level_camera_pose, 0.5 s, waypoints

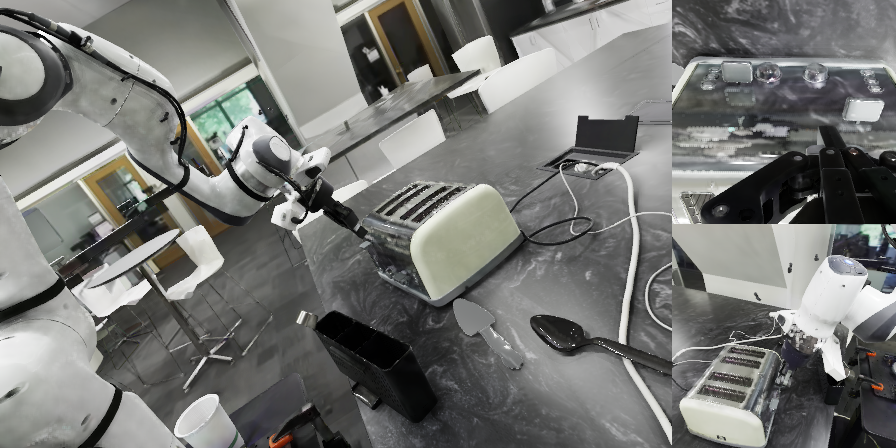R -117 322 884, 29 95 12, -42 2 91, 0. Camera 505, -17 30 94, 87 49 0
R471581471529595512458502591000

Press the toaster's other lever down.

R467586481528595512460500591000
